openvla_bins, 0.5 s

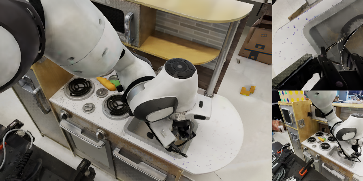R 146 147 788, 13 59 80, -51 -65 56, 33. Camera 832, 0 -65 -76

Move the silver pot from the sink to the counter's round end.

168 146 109 127 145 147 1
